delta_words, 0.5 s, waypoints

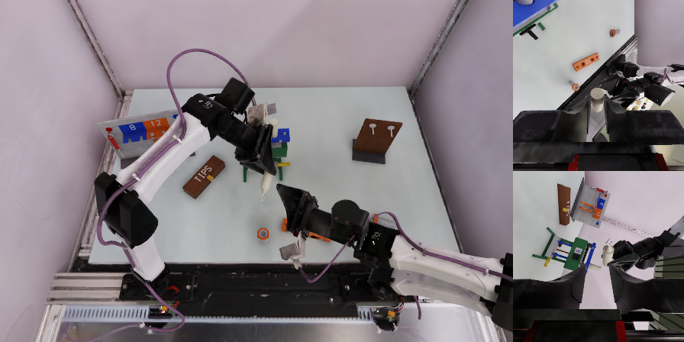R 55 725 364, -87 20 46, -30 -94 -16, 48. L 20 697 419, 67 74 -3, 68 -64 -36, 23. Camera 960, -1 86 51, 100 1 0

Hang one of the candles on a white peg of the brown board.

R left 5 up 23 away 2 tipaway 2 ccw 1 tipleft 3 close 1 L right 0 close 23
